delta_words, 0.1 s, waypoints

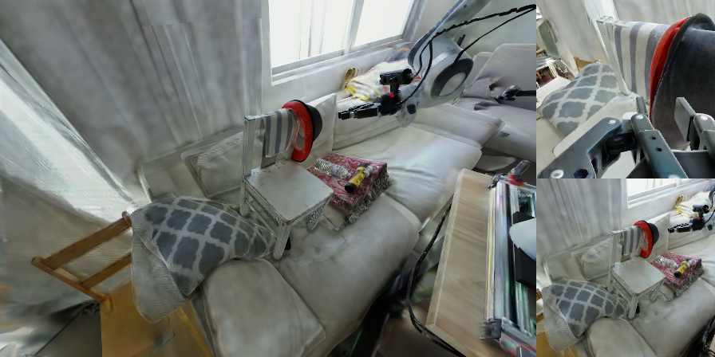R 249 293 620, -98 20 -1, 5 29 95, 32. Camera 790, -4 68 73, 100 6 0

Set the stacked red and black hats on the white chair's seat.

R right 3 down 10 away 5 cw 1 tipright 1 close 1
